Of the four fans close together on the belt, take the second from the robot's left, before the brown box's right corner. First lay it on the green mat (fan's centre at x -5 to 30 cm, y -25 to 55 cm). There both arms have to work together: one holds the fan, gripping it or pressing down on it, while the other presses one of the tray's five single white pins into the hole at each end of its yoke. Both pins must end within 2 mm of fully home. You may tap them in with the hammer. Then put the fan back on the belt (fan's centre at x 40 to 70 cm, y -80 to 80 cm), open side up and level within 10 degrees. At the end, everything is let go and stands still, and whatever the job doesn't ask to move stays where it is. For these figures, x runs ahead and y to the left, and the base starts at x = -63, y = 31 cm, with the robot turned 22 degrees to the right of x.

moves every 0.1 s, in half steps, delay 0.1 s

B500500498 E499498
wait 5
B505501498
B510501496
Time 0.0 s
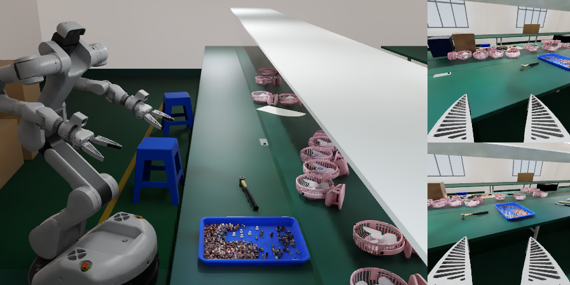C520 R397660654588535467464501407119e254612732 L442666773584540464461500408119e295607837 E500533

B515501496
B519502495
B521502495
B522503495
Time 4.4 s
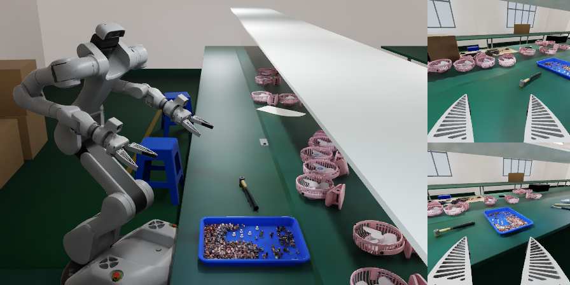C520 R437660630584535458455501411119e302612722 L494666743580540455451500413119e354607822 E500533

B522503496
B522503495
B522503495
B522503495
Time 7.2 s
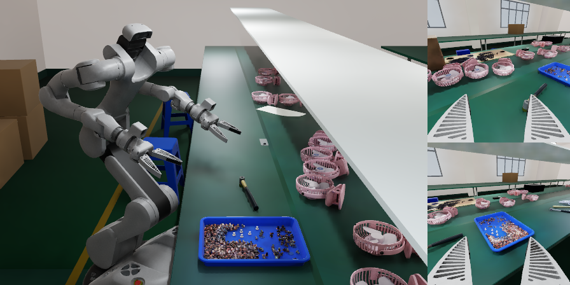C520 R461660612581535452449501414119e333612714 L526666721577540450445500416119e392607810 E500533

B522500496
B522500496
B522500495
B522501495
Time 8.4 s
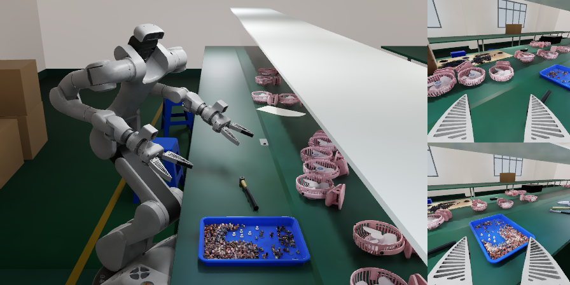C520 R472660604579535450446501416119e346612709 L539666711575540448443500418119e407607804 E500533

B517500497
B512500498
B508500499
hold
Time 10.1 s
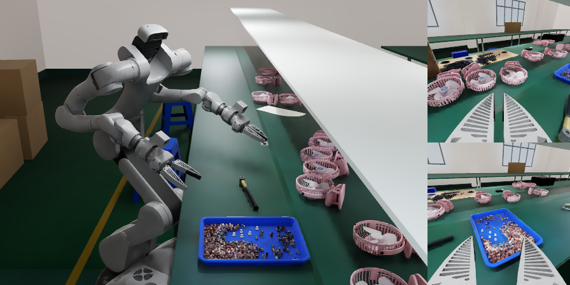C520 R482667597580545459455498411096e355633693 L562669720573541446441501420017e423621803 E500533

R527512486502490506492 L544508518
R529522485504488509492 L555512527499502503500
R534522479502488510492 L563514532
R526514485500492507492 L544510518
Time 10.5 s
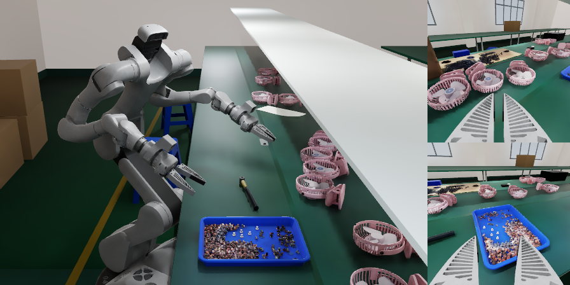C520 R487671594579551467463497407081e361644678 L574671726572542445439501421017e433627805 E500533

R526514485502492506492e518526431 L544510518501502502500e546510514
R527522483503488508492e524528415 L555512527e559510518
R529524472501488512492 L564512533501504502500
R523514484501490509492 L545508522
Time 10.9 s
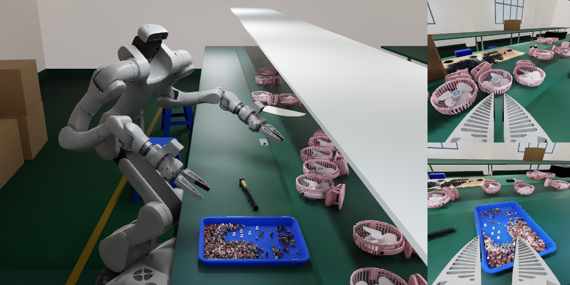C520 R493675591578556474470497405068e366650663 L585673732571543444438501422017e443630807 E500533

R525512483500490507492 L546508521
R528522481501490509492 L555510527501502502500
R532524480502488510492 L566508532
R523514487503490508492 L546504521
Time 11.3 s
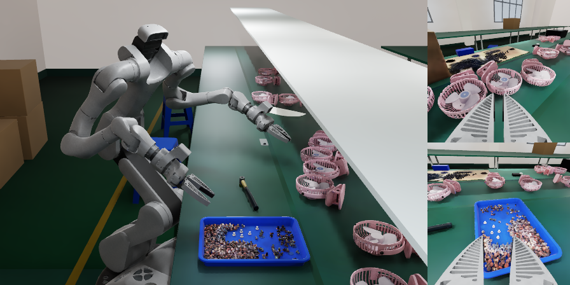C520 R497679588577560479476496403056e371652651 L593676737570544444437501422017e452631809 E500533

R523514484503490508492 L548502520500502500500
R529522485502488510492 L558506528501504502500
R531522478502488510492e527486416 L567506534
R523514484502492506492e514484436 L549500522
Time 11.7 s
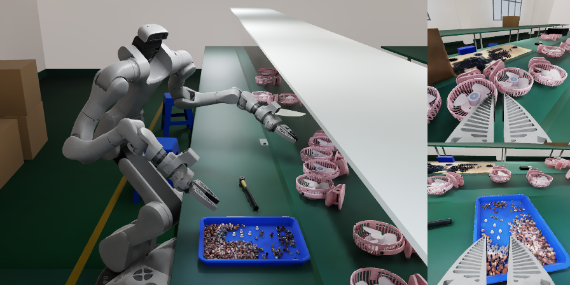C520 R502683586574566486484497401043e377652638 L603678742568545443436500423017e462631810 E500533

R521514474498494508492 L549502522500502500500
R527520479501490512492 L559508529
R529520475502488510492 L568508535502502499500
R522510480502492506492 L548502523
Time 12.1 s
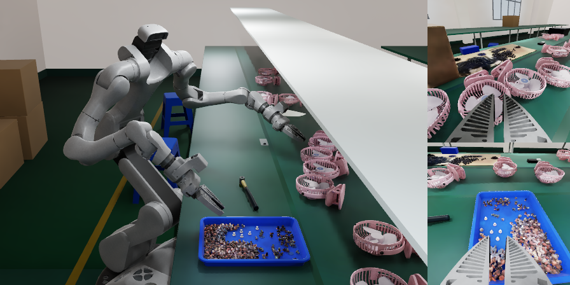C520 R507688582570571493492498400028e382649625 L616680749567546442435500424017e474629810 E500533

R522508482502492506493 L549502525502502499500
R524514486501490509500e523472442 L559508529501504502500
R527512476500490507500e524466440 L568506535
R518504470498494504500 L551498525
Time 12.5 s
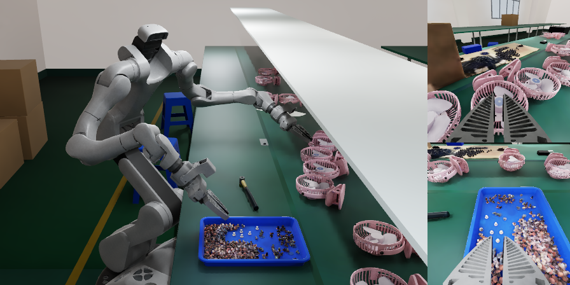C520 R512692580566575499499499400022e387645616 L626682754566547441433499426017e484627809 E500533

R515502480501496504500 L544498521502502499500
R515508490502494506500 L540504519
R514504488501496504500 L541500520
R513500486499496503500 L533498516
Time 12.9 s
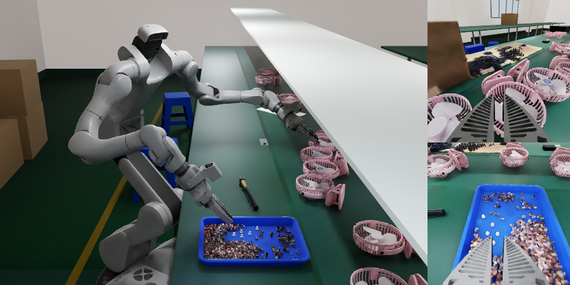C520 R514693578564577501502500400022e390641610 L633683758565547440432500426017e493624807 E500533

R510502490e504482478 L526498513
R506500488e499484481 L518498509
R503500486 L515500507
R504502492499498503500 L513502505503502501500
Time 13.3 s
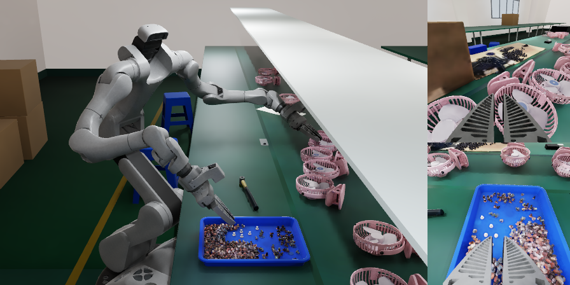C520 R515694577563578502504500400022e391639607 L637683760565547440433500426017e498623806 E500533

R505502494 L512500506
R504498492 L513496508
R504502495 L512500506
R505504497501498502500e501486484 L512502506
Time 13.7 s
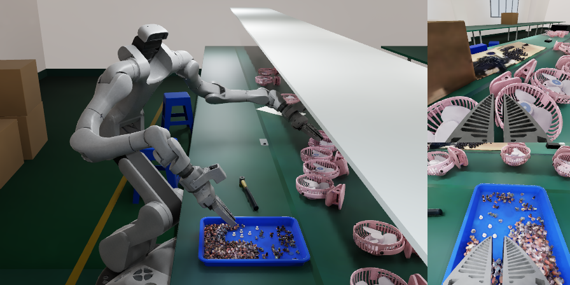C520 R516694576562578503505500400022e392638605 L639683761565547440432500427017e500622805 E500533

R504502495e502482482 L511502505
R503496486 L507500503
R500498493 L504498502
hold
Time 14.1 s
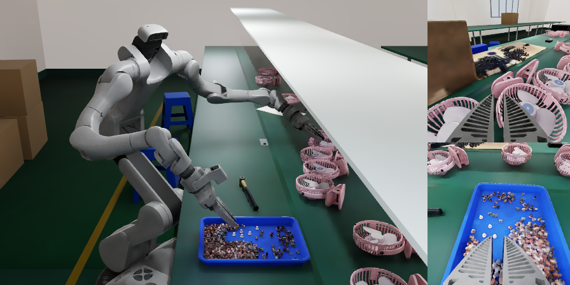C520 R517695576562579504506500400022e392636604 L640683762565547440432500427017e503622804 E500533

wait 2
R512516504 L507516493500502500500
R523530508 L516530484500504500500
R527534508 L520528484
R524528503 L520520486499502498500
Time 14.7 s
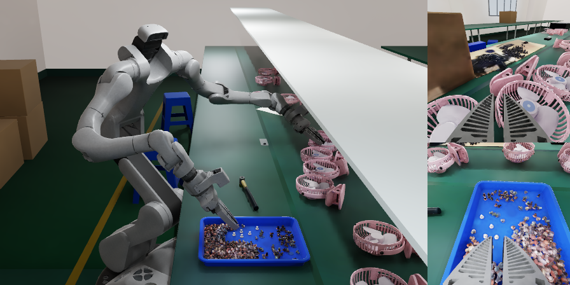C520 R519699578561579504506501400022e394638605 L641688760563548439431500428017e505622802 E500533

R521524502 L515518487
R517520500 L516512491
R514516500 L512512492500502500500
R508510497 L507508495
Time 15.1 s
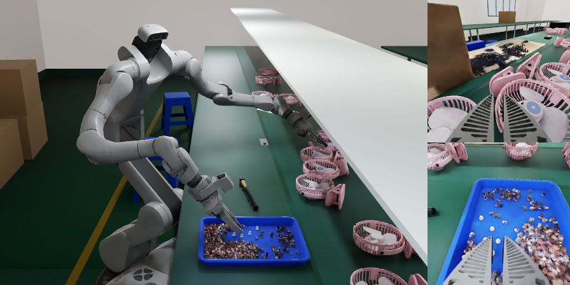C520 R522704579561579504506501400022e396640606 L644693757562548438430500429017e510622798 E500533

R505508497e501496494 L506502498
R505510497e501494494 L503506498
R504510495 L503510498
R503510498 L502510496
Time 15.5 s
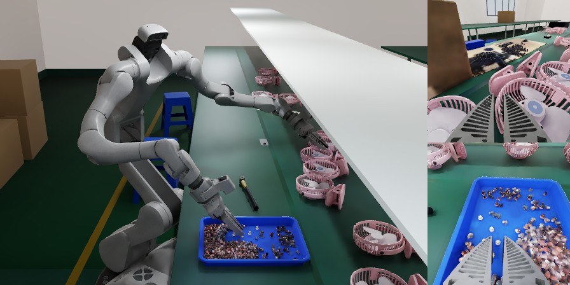C520 R524706579562579504506500400022e397640606 L645694757562548438429500429017e513621796 E500533

R504510499 L502508496
R504510499 L502510496
R505506497 L503508498
R502504496 L502504499
